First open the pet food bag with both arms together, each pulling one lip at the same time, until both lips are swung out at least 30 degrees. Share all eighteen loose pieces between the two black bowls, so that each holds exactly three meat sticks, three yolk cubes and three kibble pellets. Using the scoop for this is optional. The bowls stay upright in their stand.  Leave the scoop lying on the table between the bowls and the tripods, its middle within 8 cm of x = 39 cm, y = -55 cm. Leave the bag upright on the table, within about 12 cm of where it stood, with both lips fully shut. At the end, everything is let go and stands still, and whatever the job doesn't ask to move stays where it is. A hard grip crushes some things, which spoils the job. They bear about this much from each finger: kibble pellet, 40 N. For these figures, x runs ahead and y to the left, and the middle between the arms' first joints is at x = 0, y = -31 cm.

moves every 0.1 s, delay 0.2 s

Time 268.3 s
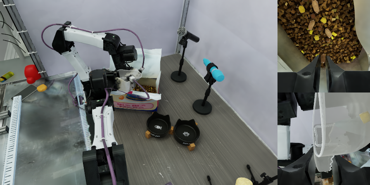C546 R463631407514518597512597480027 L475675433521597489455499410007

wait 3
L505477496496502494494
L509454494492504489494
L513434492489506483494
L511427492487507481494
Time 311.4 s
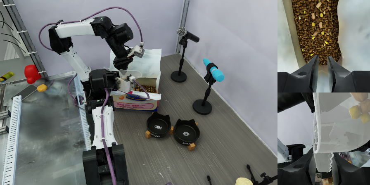C546 R463631407514518597512597480026 L483653429546588488484495401014

L502527506503487501500
L503523505502490499500
L504519504502492498500
L502522504502494499500
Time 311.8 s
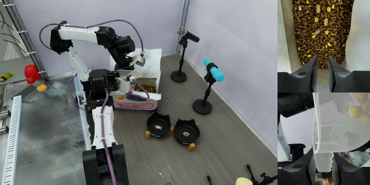C546 R463631407514518597512597480026 L482664431541591497497497400014

L501520504502495499500
L502516503501496499500
L502513503501497499500
L502511503501497498500
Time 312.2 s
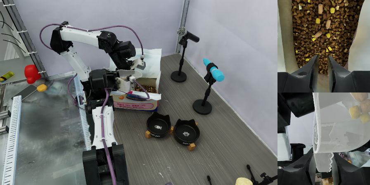C546 R463631407514518597512597480026 L482670431540592500503498400014

L501512504501497499500
L500513504502497499500
L500512504
L500509504
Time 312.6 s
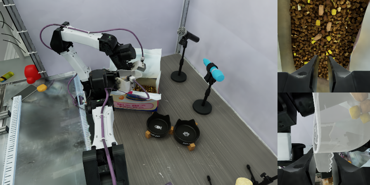C546 R463631407514518597512597480026 L482673431540592500505498400014

L500506504
L500503503
L500503503
L499503504
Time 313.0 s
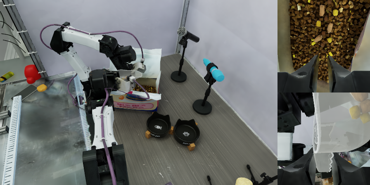C546 R463631407514518597512597480026 L482675431540592501506499400014

L499503504
L498502503
L499501502
hold
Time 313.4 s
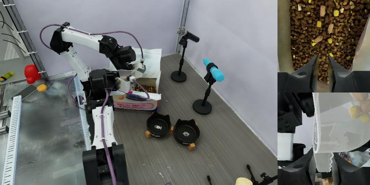C546 R463631407514518597512597480026 L482676432540592502506499400014

hold
hold
hold
L502507499
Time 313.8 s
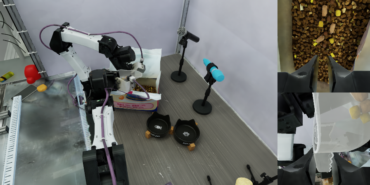C546 R463631407514518597512597480026 L482676432541591503506500400014

L504513499
L505516499
L506515499
L507512498
L506508499
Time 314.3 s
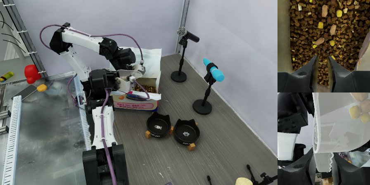C546 R463631407514518597512597480026 L482679432540591503506500400014

L505507499
L503508499
L502509500
L501508500
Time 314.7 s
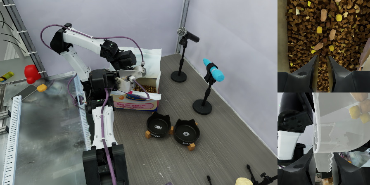C546 R463631407514518597512597480026 L483682432541591503506500400014

L502505500
L502504500
L501504500
L501505500
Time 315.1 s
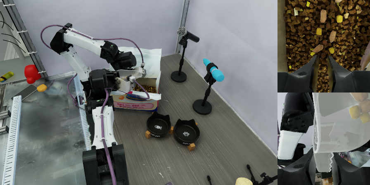C546 R463631407514518597512597480026 L483683432542591502506500400014

L500504500
L501504500
L500504500
L500504500
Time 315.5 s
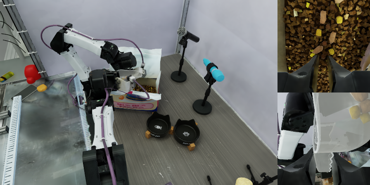C546 R463631407514518597512597480026 L484684432542591502506500400014

L500503500
L500503500
L500502500
hold
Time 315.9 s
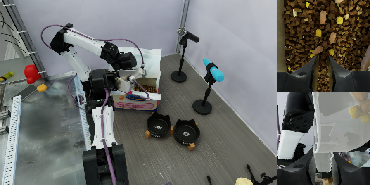C546 R463631407514518597512597480026 L484684432541591503506500400014

hold
L500501500500500501486
L500501500500500501486
L500501501500500501493
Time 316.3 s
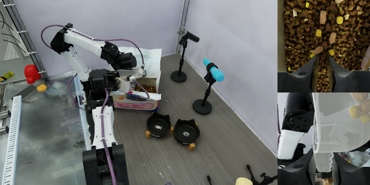C546 R463631407514518597512597480026 L484684432541591502506500400011

L499501501500500501495
L499501501500500501495
L499501501500500502495
L499495501
L499488501
L499473500
L498460500
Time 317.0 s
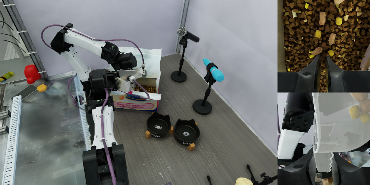C546 R463631407514518597512597480026 L484684431541591502506500400006

L499463500
L497475501
L492491502
L492495502
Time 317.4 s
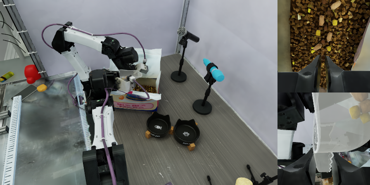C546 R463631407514518597512597480026 L486676431542591502506500400006

L495493501
L497493500
L498493500
L500493499
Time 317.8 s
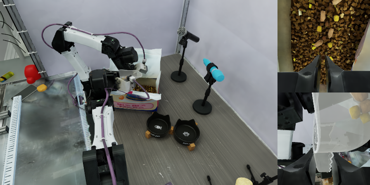C546 R463631407514518597512597480026 L484676431539592503506500400006

L501494499
L501496499
L501497499
hold
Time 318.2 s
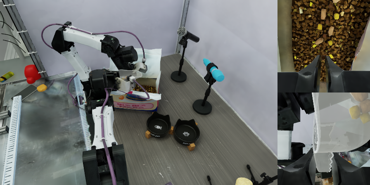C546 R463631407514518597512597480026 L484675432539592503506500400006

hold
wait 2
L502478498499507496495
L504456496498513492495
L506436495496519488495
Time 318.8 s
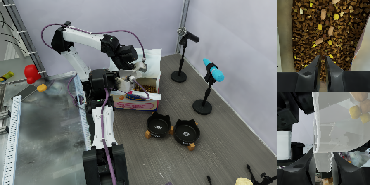C546 R463631407514518597512597480026 L484674431540592503506500400006

L504430495496522488495
L500434495498523490495
L498439493499525492495
L498444490499526493495
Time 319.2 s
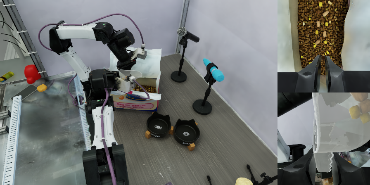C546 R463631407514518597512597480026 L488653430554584492492495400006

L499448487498526494495
L499456481498527494495
L499461475498527494495
L497472466499523496495
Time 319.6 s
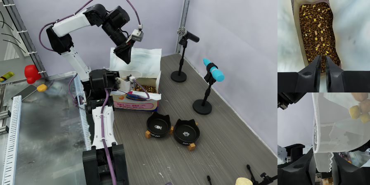C546 R463631407514518597512597480026 L489631428561576478471496404006

L497479458499520497495
L497486453499517499495
L498493453500513500495
L501498455500508499495
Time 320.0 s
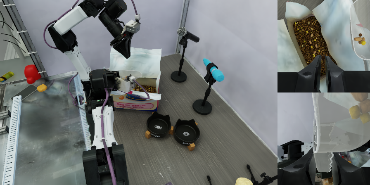C546 R463631407514518597512597480026 L489620419561570463451497413006

L502502454500506499495
L505513462500503498495
L509521470
L512527478499498497495
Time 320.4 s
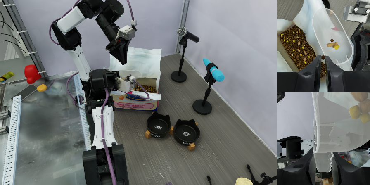C546 R463631407514518597512597480026 L485618405554570454437497422006

L511524483498498497495
L511510487497498495495
L510503490496498495495
L509502491497498496495
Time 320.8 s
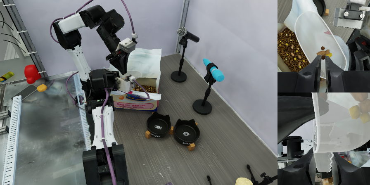C546 R463631407514518597512597480026 L485627399552572455436498423006

L507504493498498497495
L506505494
L506504494499499498514
L506504494499499499512
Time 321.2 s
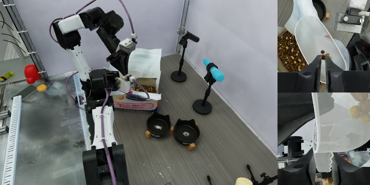C546 R463631407514518597512597480026 L486627398555570454436499423006

L505493494499499499510
L505482495
L505482495
L503488497
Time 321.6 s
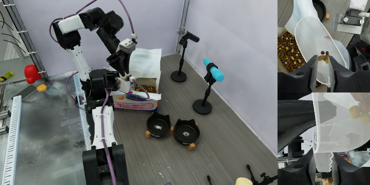C546 R463631407514518597512597480026 L487626398555569454437499423017

hold
L499506500502499503500
L500505499
L501503498
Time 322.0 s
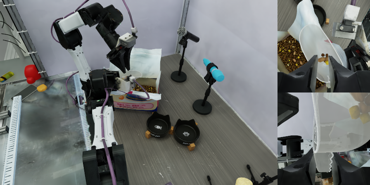C546 R463631407514518597512597480026 L488621397557567453437499423017

L501501498
L501500499
hold
L501498500
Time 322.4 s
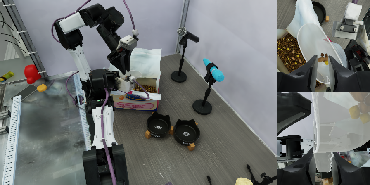C546 R463631407514518597512597480026 L488623397555569454437499422017

L501498500
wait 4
L501494514
L502488528499501499500
L502485536
L499493542500504500500
L494501540501508500500
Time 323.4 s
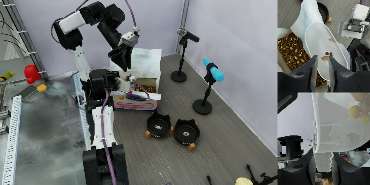C546 R463631407514518597512597480026 L490620402558568455440498420017

L492508541501510501500
L491509528501511501500
L489522520502512504500
L490533517503513506500
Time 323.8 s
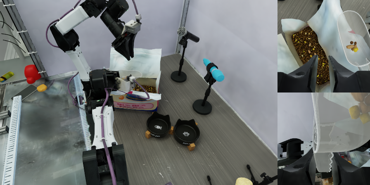C546 R463631407514518597512597480026 L492618417561567458444499417017

L490542521504512508500
L492532517503510505500
L491533508504511506500
L490537503505511507500
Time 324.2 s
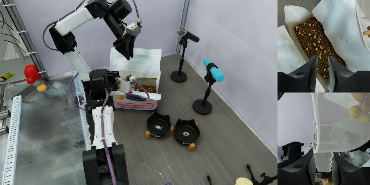C546 R463631407514518597512597480026 L491626426556571458440499420017

L489546504506510509500
L492539504505508508500
L494539504505507506500
L497539504506506505500
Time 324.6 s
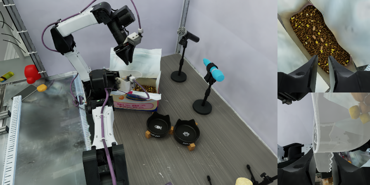C546 R463631407514518597512597480026 L489636428547578458435498424017

L496548505508506506500
L497539505507505505500
L497539505507505504500
L497540504507505504500
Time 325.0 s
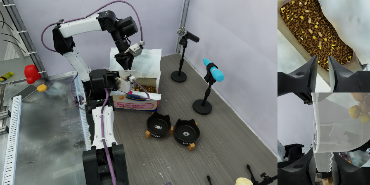C546 R463631407514518597512597480026 L487648430539583461433496426017

L496546504508506506500
L496539503507505505500
L498534502505505503500
L499531501504504502500
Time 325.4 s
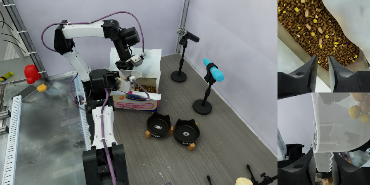C546 R463631407514518597512597480026 L486659431533588465431497427017

L498531501503504503500
L497527500502504502500
L497523500502504502500
L497521500502504502500
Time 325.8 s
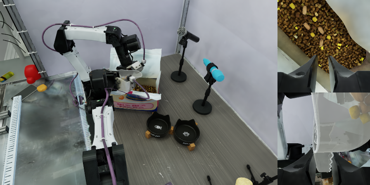C546 R463631407514518597512597480026 L486667432530590468430498428017

L496519499501504502500
L496518499501504503500
L494519499501503503500
L494519499501503503500
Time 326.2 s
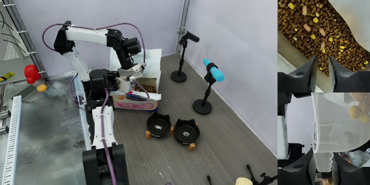C546 R463631407514518597512597480026 L487671432530590469430499429017

L493518499501503503500
L494513499501503503500
L494510499501503503500
L494509498500503503500
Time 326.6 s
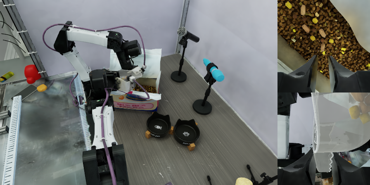C546 R463631407514518597512597480026 L487674432530591470430499429017

L493509498500503503500
L493509498500503503500
L494509498500503503500
L495506499500503502500
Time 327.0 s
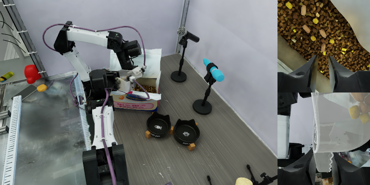C546 R463631407514518597512597480026 L487674432530591470430500429017

L497503499
L498501499
hold
hold
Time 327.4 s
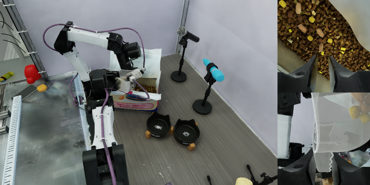C546 R463631407514518597512597480026 L486676432528591470428499431017

hold
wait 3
L502512500
L506523501
L507525501
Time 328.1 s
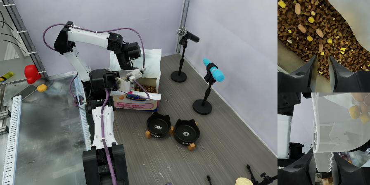C546 R463631407514518597512597480026 L485676432527591470428499431017

L510519501
L511508501500499496500
L510505501500499496500
L510506501500499496500
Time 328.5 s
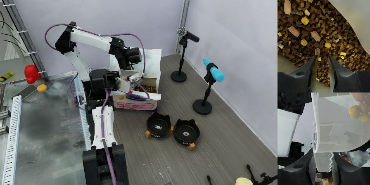C546 R463631407514518597512597480026 L484683432523592469427496431017

L510506501500499497500
L510506501500499497500
L510506501500499497500
L510507501500499497500
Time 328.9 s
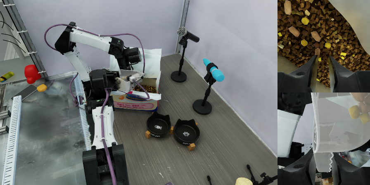C546 R463631407514518597512597480026 L484683432524592469427496431017

L510507501
L510507501500499497483
L510506501500499497483
L508507501500499498490
L504507501
L503501501
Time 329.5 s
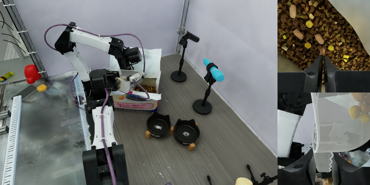C546 R463631407514518597512597480026 L486683432527591469427498431000

L504495501
L504481502
L504467501
L503468502
L502474502
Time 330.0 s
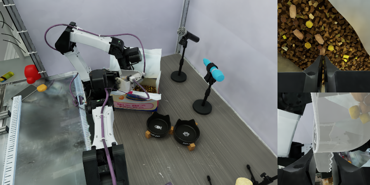C546 R463631407514518597512597480026 L486682432526592469427498431000

L497487502
L496491502
L499491502
L501490502
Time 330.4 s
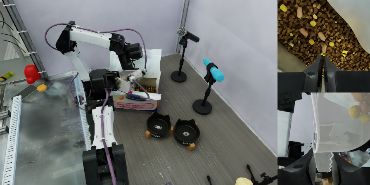C546 R463631407514518597512597480026 L487677432526592469427498431000

L502491501
L502492501
L501496500
L500498501
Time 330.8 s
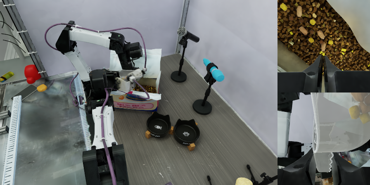C546 R463631407514518597512597480026 L487675432526592469427498431000

hold
hold
hold
hold
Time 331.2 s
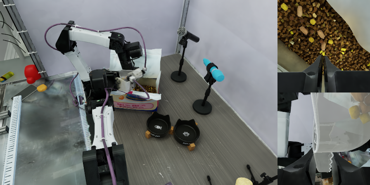C546 R463631407514518597512597480026 L487675432526592469427498431000

hold
hold
L503501501499492499514
L505501501499484498507
L507502502498476498507
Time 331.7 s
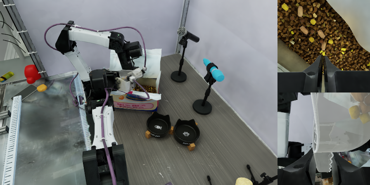C546 R463631407514518597512597480026 L487675432527591469427498431000

L509504503499472497500
L508509504499470498500
L508511504499469499500
L509510503499468498507
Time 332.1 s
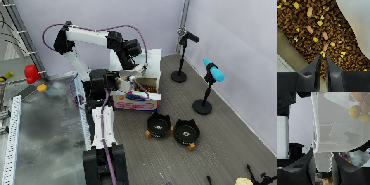C546 R463631407514518597512597480026 L488673432535590473441499419006

L510509504500468498507
L510509504500468497509
L510509505500467497500
L508509505500475497500
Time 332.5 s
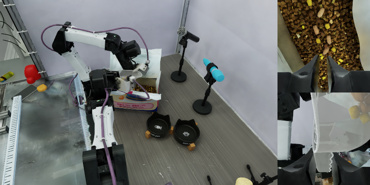C546 R463631407514518597512597480026 L490674432542589482465498406012

L506508505501483498500
L504507504501490498500
L503507503502494499500
L502508502502496499500
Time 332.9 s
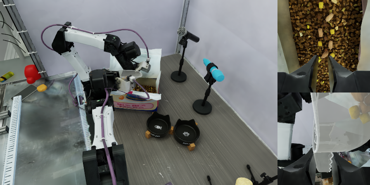C546 R463631407514518597512597480026 L491674433546588490484497401015

L502508502502497499500
L501507502502498499500
L502503502
L502500501
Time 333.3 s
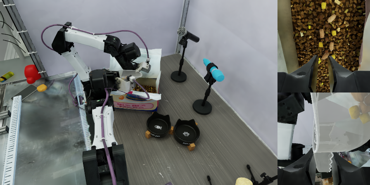C546 R463631407514518597512597480026 L491676433547588492488498401015

hold
hold
hold
hold
